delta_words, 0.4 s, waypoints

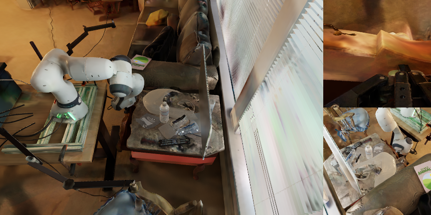R -282 1264 955, 1 100 0, 12 0 99, 0. Camera 1112, 0 78 63, 100 0 0

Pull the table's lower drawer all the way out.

R left 41 up 1 away 2 tipaway 1 tipleft 8
